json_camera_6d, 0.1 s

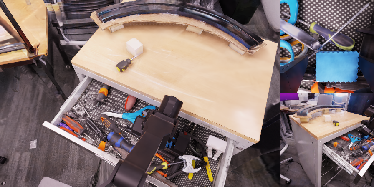R 72 154 699, 12 27 96, 90 37 -22, 77. Camera 591, 0 -50 -87
{"arm": {"position": [0.072, 0.154, 0.699], "rotation": [0.411, -0.889, 0.200, 0.903, 0.369, -0.219], "gripper": 0.077}}

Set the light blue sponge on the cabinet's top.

{"arm": {"position": [0.073, 0.154, 0.699], "rotation": [0.413, -0.889, 0.200, 0.903, 0.370, -0.221], "gripper": 0.071}}
